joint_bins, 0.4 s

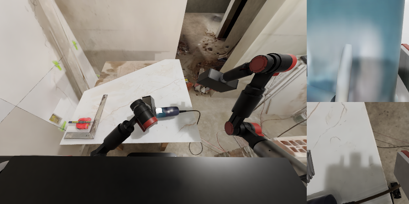R joints 146 -86 -89 -102 13 128 25, 521 -280 202, 49 13 -86, -23 -94 -27, 60. L joints -97 -121 153 -97 23 104 29, 422 -15 68, 38 -23 -90, -92 -15 -35, 64. Torso joints 628. Base. Head 0 56. Camera 110 -2 643, 57 0 -82, 1 -100 1

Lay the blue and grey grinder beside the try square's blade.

128 128 128 128 128 128 128 218 121 134 91 99 93 148 88 86 128 128 128 128 128 128
